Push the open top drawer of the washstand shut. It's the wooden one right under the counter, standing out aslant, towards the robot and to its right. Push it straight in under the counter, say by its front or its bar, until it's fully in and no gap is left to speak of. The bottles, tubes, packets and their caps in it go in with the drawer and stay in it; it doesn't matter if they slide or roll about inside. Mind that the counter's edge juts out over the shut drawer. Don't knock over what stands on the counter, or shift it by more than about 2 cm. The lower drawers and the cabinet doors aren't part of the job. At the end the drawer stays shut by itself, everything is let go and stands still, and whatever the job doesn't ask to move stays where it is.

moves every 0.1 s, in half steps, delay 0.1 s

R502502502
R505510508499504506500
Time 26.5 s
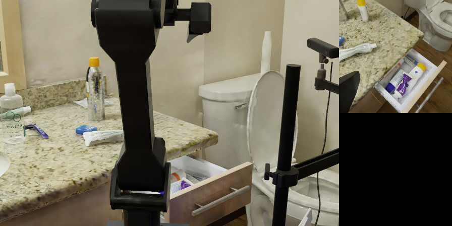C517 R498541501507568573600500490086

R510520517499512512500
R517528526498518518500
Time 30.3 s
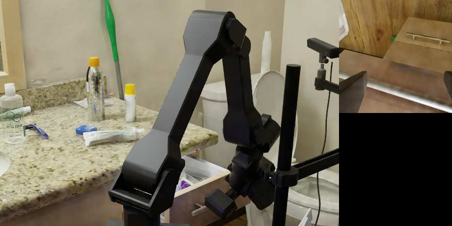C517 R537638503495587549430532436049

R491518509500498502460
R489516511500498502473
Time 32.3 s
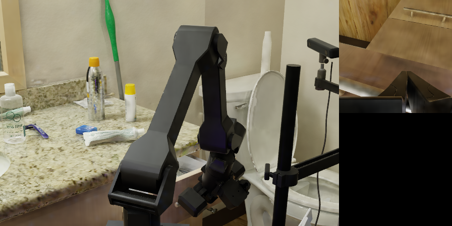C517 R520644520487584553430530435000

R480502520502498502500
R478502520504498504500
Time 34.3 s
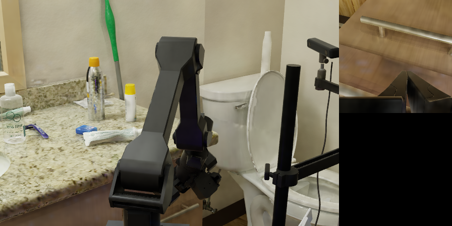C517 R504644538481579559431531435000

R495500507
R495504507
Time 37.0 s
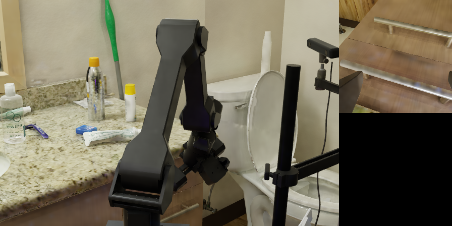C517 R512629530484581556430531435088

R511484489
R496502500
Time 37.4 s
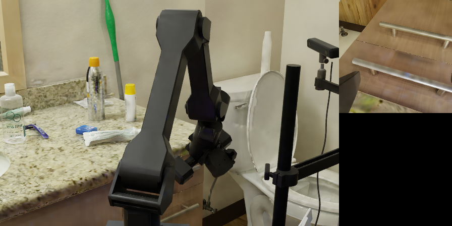C517 R513627529484582555430530435085

hold
hold
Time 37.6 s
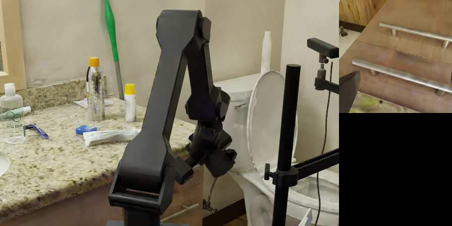C517 R513627529484582555430530435085

hold
hold
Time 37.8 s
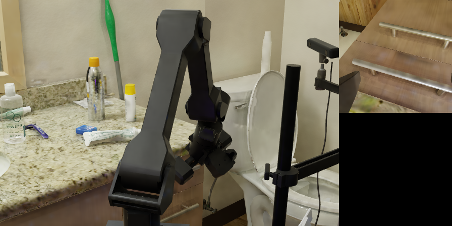C517 R513627529484582555430531435085

hold
hold
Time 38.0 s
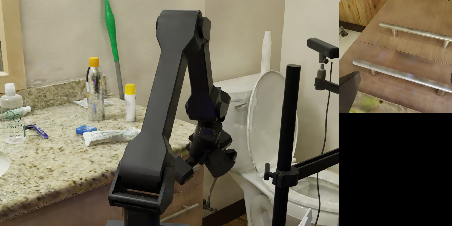C517 R513627529484582555430531435085

hold
hold
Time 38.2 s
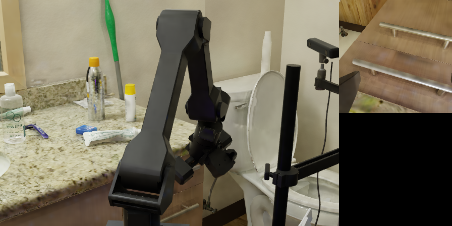C517 R513627529484582555430531435085

hold
hold
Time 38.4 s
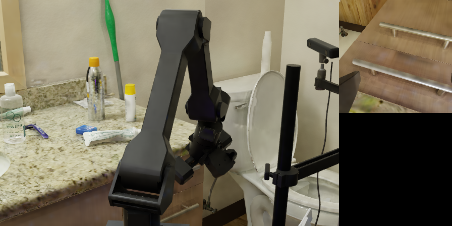C517 R513627529484582555430531435085

done
